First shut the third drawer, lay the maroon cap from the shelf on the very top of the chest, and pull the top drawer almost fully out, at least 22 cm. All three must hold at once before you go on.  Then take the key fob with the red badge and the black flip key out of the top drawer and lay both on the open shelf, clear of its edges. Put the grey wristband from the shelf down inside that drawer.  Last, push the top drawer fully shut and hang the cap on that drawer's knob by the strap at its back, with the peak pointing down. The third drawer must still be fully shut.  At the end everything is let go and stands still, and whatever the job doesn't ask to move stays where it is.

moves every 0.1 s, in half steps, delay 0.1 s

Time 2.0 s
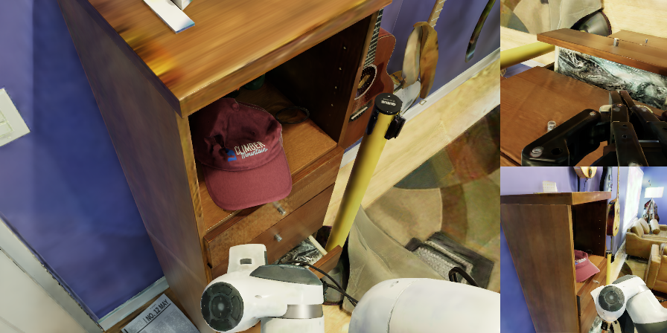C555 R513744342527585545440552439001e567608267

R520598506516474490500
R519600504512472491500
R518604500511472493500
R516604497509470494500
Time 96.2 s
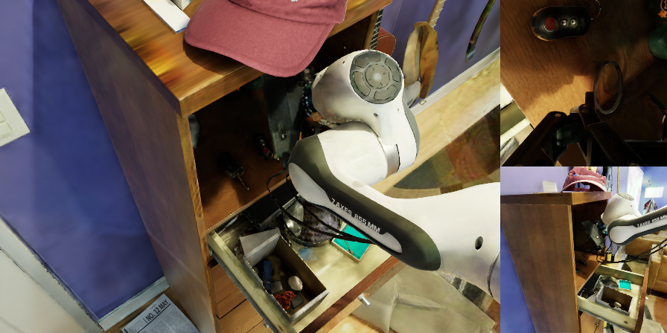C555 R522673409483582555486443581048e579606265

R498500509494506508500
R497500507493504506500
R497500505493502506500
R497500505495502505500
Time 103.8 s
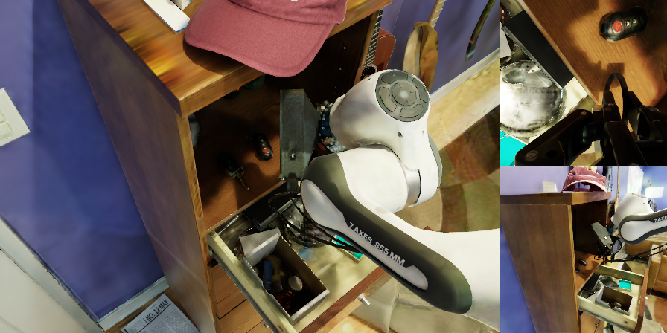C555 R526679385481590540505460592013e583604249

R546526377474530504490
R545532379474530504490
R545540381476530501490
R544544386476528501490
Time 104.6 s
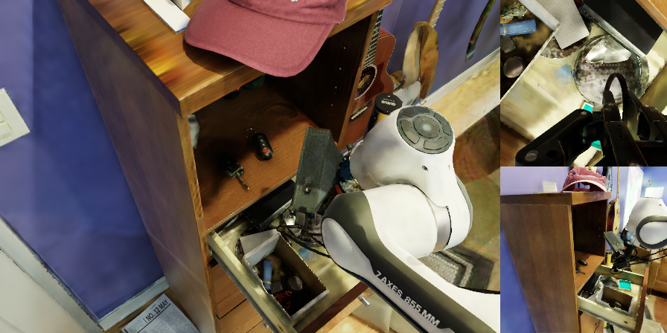C555 R535690360485596522526483595013e586604235

R534590431485520495490
R530586440487518495490
R525566456491516496490
R522558469495514495490
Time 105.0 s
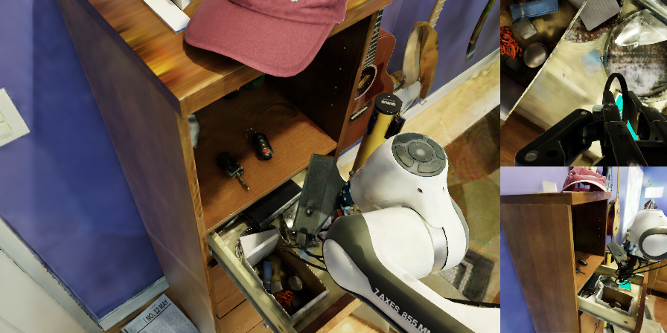C555 R537703351487598514531491595013e586605234

R518552478499512496490
R517552484499512496490
R515550486499512496490
R514540489499510496490
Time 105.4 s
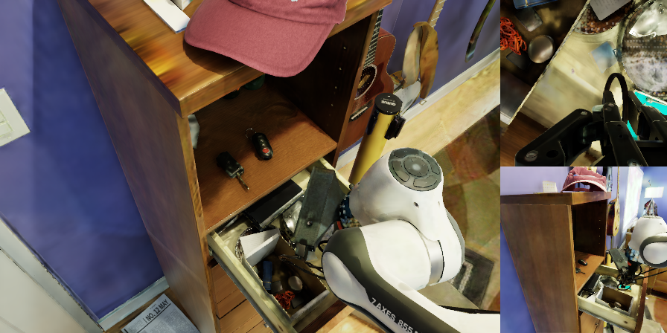C555 R538708349488598513533492594013e586605234

R513536493499510496490
R513532493501508496490
R513532495502508498490
R513534493502508498490
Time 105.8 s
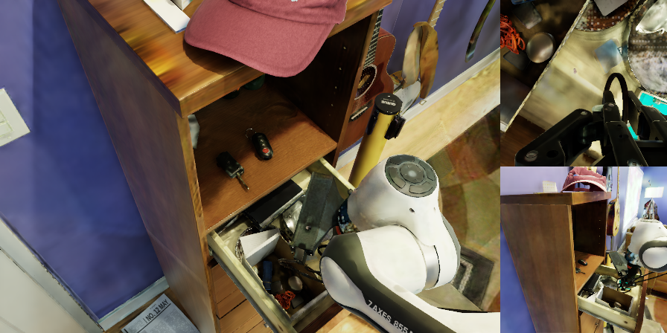C555 R538711349488598513533492594013e586604236

R513536493502508498490
R513532493501508496490
R513526493501508496490
R511520493501508496490
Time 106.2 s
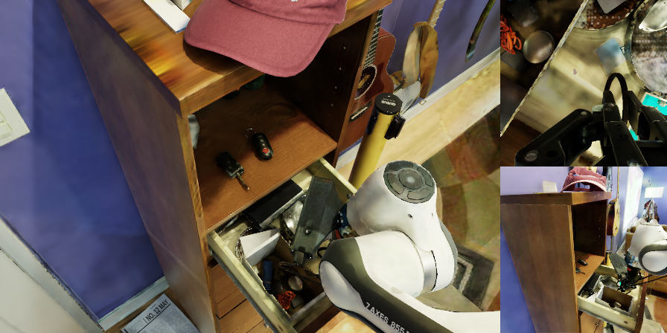C555 R538713349488598513533491594013e585604236

R513516495501508496490
R513514495501508496490
R513514495501506496522
R513512495502506498522
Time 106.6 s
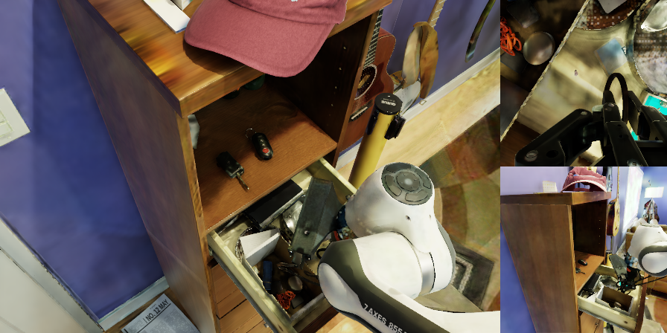C555 R538714349488598513535491593017e585604237

R512508497502504498521
R510504498500502498513
R506498499
R504496499
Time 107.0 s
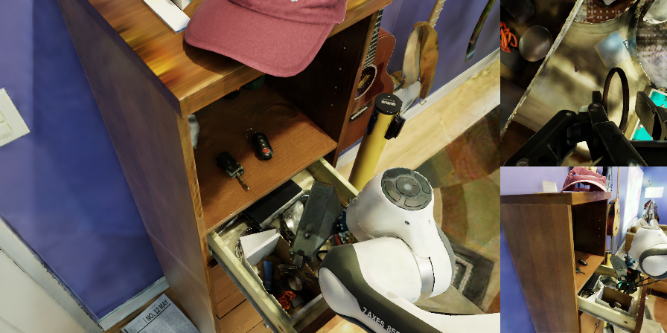C555 R539716349489598514536491593034e584604236

R502496500
R502496500
R502496500
R502496500
R502496500
R502496500
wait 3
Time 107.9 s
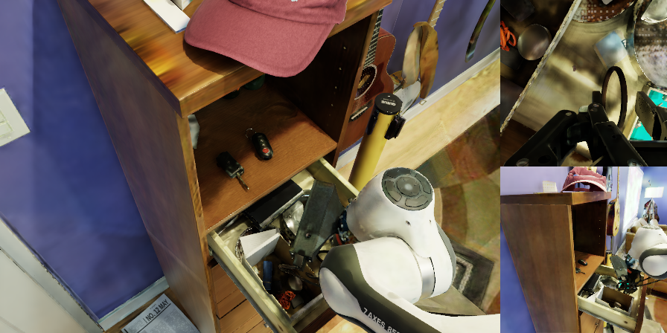C555 R540715349490598514536491593034e584604236

hold
hold
hold
hold
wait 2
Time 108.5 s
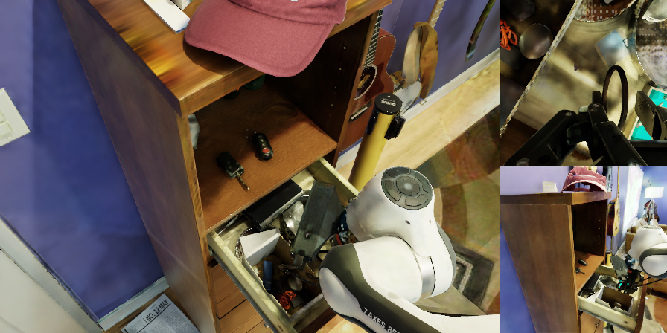C555 R540715348490599514536491593034e585604236

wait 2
R503462497
R505424493
R506382488500500498466
R505354485500500498466
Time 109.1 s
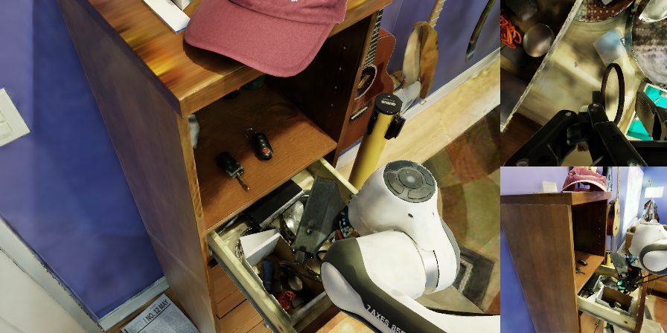C555 R540705348490599512535492593027e586605231

R520360461497500497469
R536376439497502497478
R549422424497502497487
R555460416
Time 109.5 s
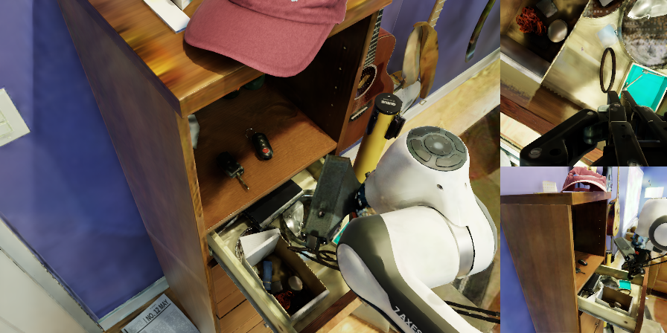C555 R545687340492599510536493593001e589609219

R557488414498500498500
R540504434
R540516434
R542524431
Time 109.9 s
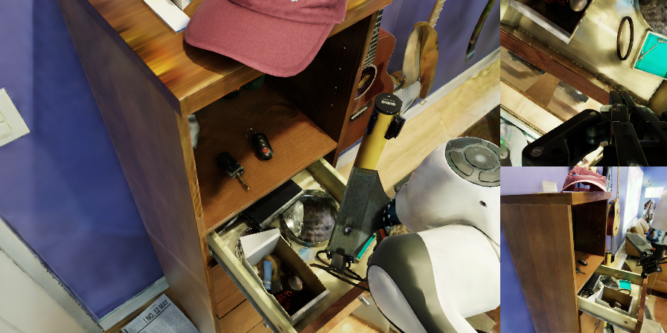C555 R552685329494599508537495593001e592614208

R547528428500496500500
R536552441
R521576458
R509574475
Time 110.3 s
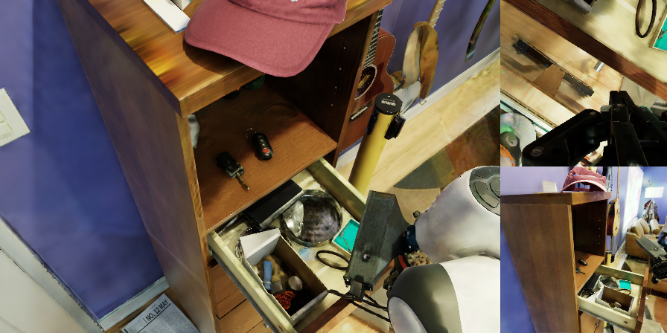C555 R558690321495600506538496593001e594618201

R492580502505496503500
R476582522507496505500
R456564543510494508500
R441548556510494510500
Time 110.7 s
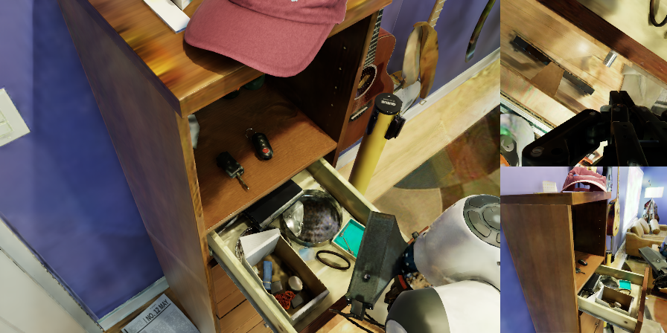C555 R558699322496599509538493592001e593619200

R429530569509496512500
R421520577509496512500
R415514587509496514500
R407510597510496516500
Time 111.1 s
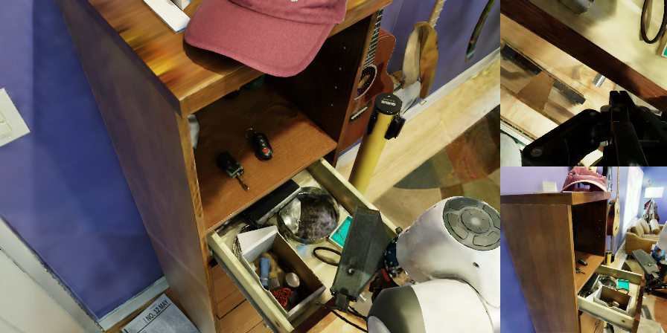C555 R551701331493599515537488592001e591614208

R416510584507498515500
R414510585508498517500
R413510587510498516500
R419508578509498514500
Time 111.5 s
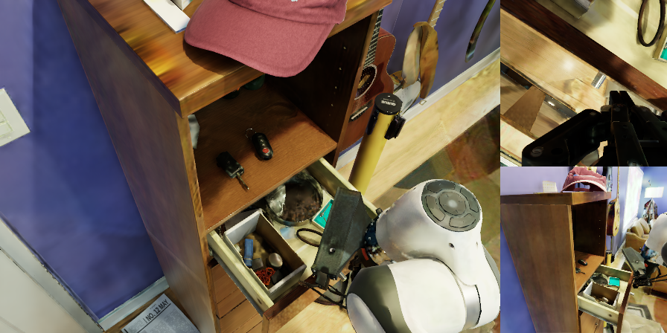C555 R543701341489597519536486592001e588609218

R416508582509498514500
R413508587510500516500
R419508578510500516500
R414508583510500516500
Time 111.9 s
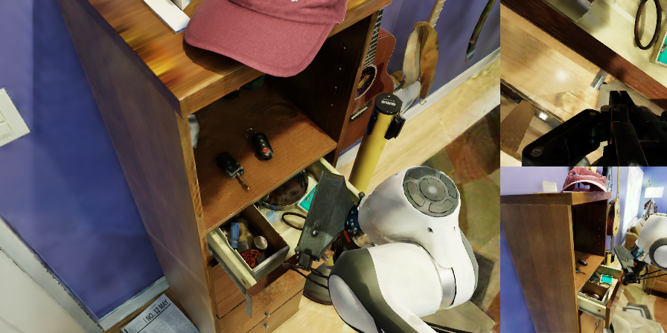C555 R537701350485596523536483592001e586607226

R411506588512502516500
R417506578509502514500
R419506578509502514500
R424506572507502515500
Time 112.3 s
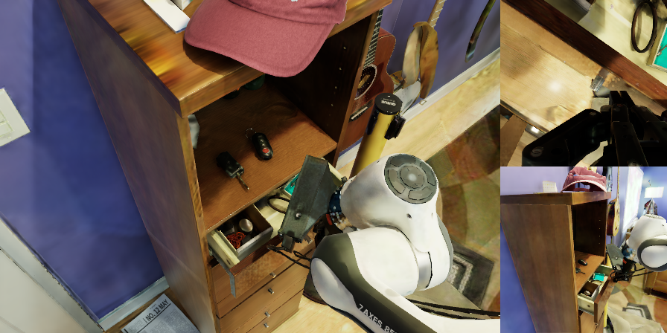C555 R529701359482594528536480591001e584605236

R429506567507502515500
R440506552507502513500
R445506547505502511500
R450506540504502509500
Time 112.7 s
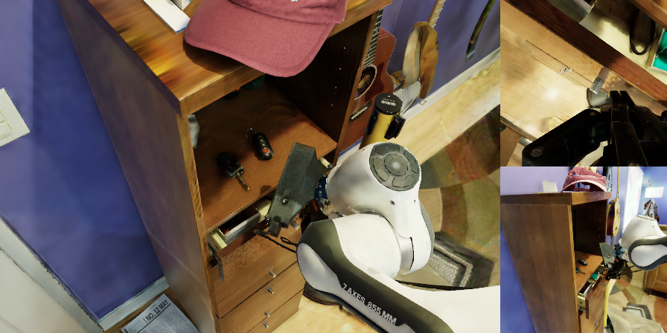C555 R524702366479593530537479591001e582604243

R453506537504502509500
R456506532504502509500
R460506532504502507500
R461506529504502507500
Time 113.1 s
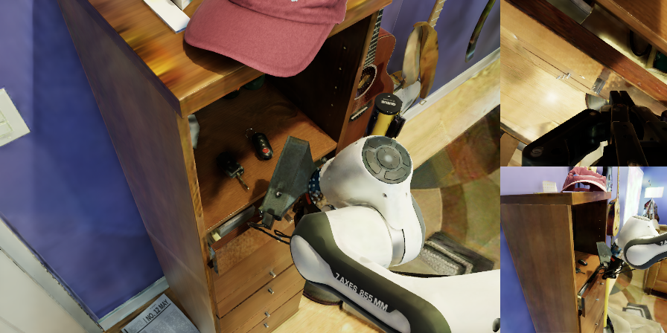C555 R521702369478593530537479591001e581604247

R462506531504502507500
R462506531506502507500
R463506529506502507500
R466506524505502505500
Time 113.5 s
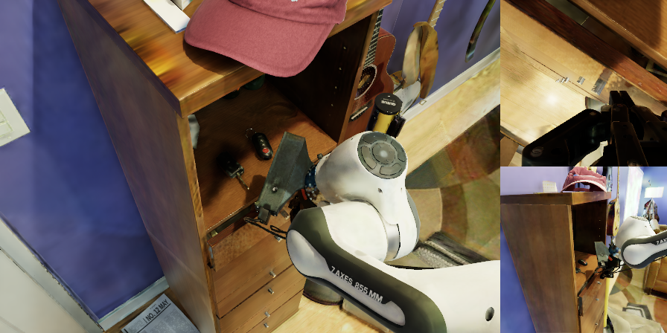C555 R519702371477592531537479590001e580604249

R472506521503502505500
R475506518
R477504515
R479504515
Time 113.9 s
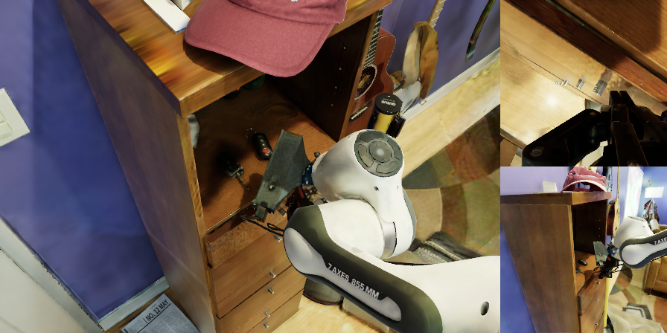C555 R519702372477592531538479590001e580604250

R479504515
R480504513
R486504509
R486502509
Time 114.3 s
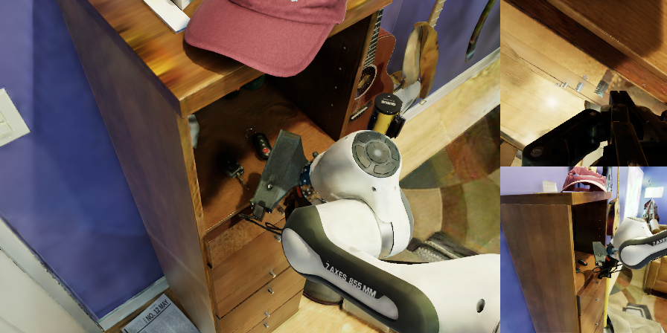C555 R518702372477592531538479590000e580604250

R486500509
R486500509
R486500509
R486500509
R486500509
R486500509
R486500509
R486500509
R513474485
R541448462
R554406459505502511500
R568372454503504516500
R570354454502504520540
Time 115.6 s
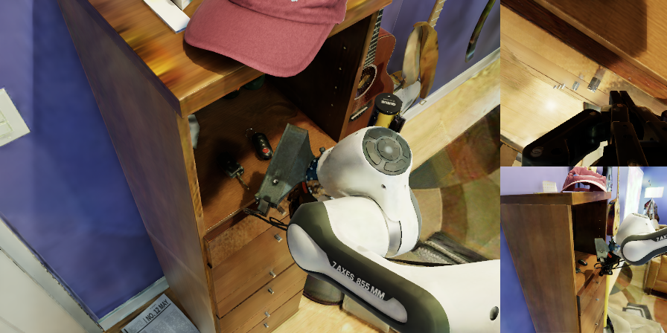C555 R522693373474590534542479588001e582604244

R564350457501504522540
R553350463501504522540
R544352470499502523540
R538354475499502523540
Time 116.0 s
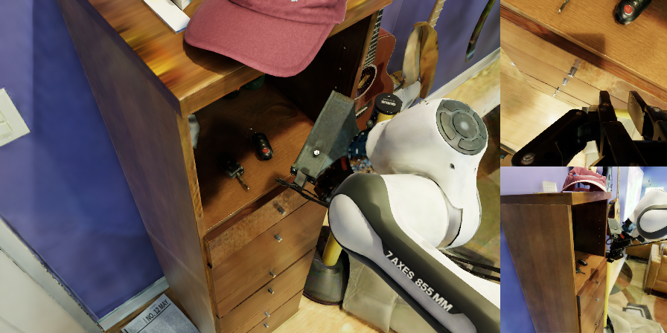C555 R531670371468587538549481585029e586605232

R534356480499500521538
R534356486499500521529
R532354489498500519521
R529354492496500519512
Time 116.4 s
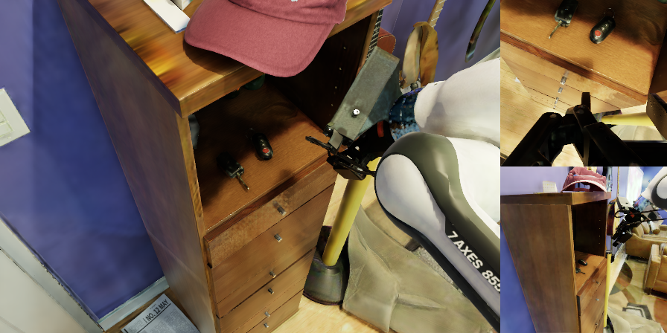C555 R536648371461583541553483583063e589606228

R527354492496500517500
R523352495496502517500
R522352497496502517500
R521352501494502518500
